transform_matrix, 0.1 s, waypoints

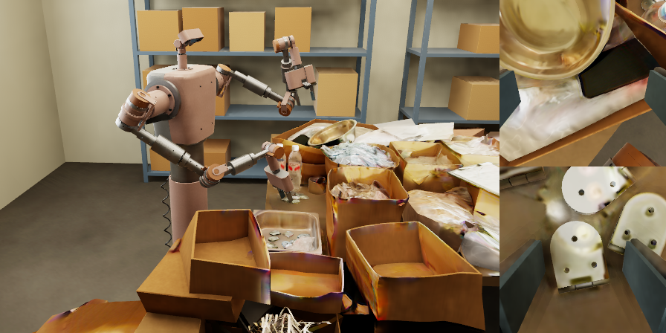R 449 115 17, 23 34 -91, 82 -57 0, 49. L 458 391 420, 28 2 -96, -67 -72 -21, 78. Camera 944 -1737 868, -32 88 -34, 94 34 0
right matrix: 0.518 0.824 0.229 0.449 0.751 -0.566 0.339 0.115 0.409 -0.004 -0.912 0.017; gripper: 0.049
left matrix: 0.692 -0.667 0.276 0.458 -0.698 -0.716 0.021 0.391 0.184 -0.207 -0.961 0.420; gripper: 0.078

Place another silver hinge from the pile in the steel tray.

right matrix: 0.517 0.827 0.222 0.449 0.756 -0.563 0.334 0.120 0.401 -0.005 -0.916 0.015; gripper: 0.000
